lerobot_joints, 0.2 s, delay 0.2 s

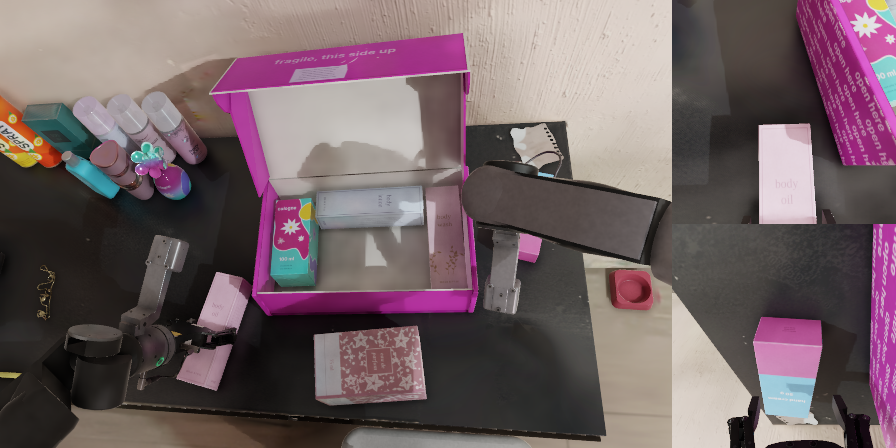R joints 108 21 -130 -88 -12 -7 59, 522 -141 73, 38 -20 -90, 25 96 -11, 69. L joints -70 99 93 -126 -101 44 22, 327 358 50, 37 -8 -93, -20 -98 0, 68. Camera 158 -18 838, 40 20 -89, 7 -98 -19
{"right_j1.pos": 107.5, "right_j2.pos": 21.4, "right_j3.pos": -129.7, "right_j4.pos": -87.7, "right_j5.pos": -11.6, "right_j6.pos": -6.6, "right_j7.pos": 59.5, "right_grip.pos": 99, "left_j1.pos": -69.7, "left_j2.pos": 99.0, "left_j3.pos": 92.9, "left_j4.pos": -125.8, "left_j5.pos": -100.8, "left_j6.pos": 44.0, "left_j7.pos": 21.6, "left_grip.pos": 97}

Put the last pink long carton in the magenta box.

{"right_j1.pos": 107.5, "right_j2.pos": 21.4, "right_j3.pos": -129.7, "right_j4.pos": -87.7, "right_j5.pos": -11.6, "right_j6.pos": -6.6, "right_j7.pos": 59.5, "right_grip.pos": 100, "left_j1.pos": -69.3, "left_j2.pos": 98.2, "left_j3.pos": 93.3, "left_j4.pos": -125.1, "left_j5.pos": -99.8, "left_j6.pos": 43.4, "left_j7.pos": 21.0, "left_grip.pos": 61}
